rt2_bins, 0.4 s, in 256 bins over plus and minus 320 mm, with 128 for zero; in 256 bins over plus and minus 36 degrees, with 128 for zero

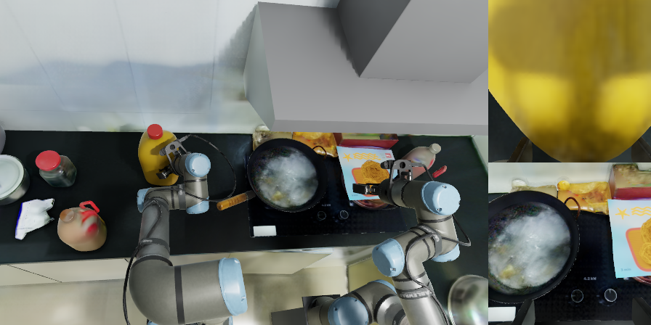R 378 -353 426, 49 2 -87, 0 -100 -2, 88. L 590 306 173, 44 36 -82, 63 -77 0, 88. Camera 14 211 1292, 46 -16 -87, -7 -99 14

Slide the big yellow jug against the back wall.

0 128 128 128 128 128 128 0 136 133 129 129 128 139 0
